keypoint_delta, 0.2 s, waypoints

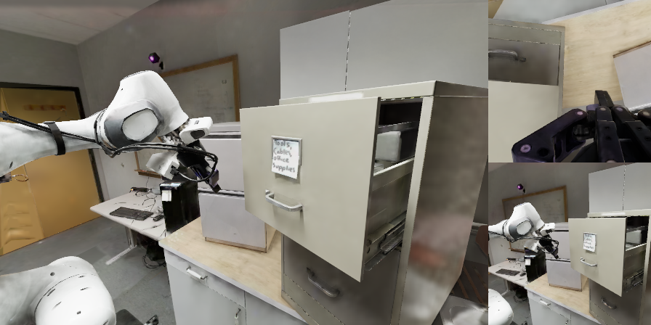R -93 210 573, 38 87 32, -64 -1 77, 0. Camera 730, -1 23 97, 100 5 0

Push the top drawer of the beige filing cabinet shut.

R517484450526481511527482512
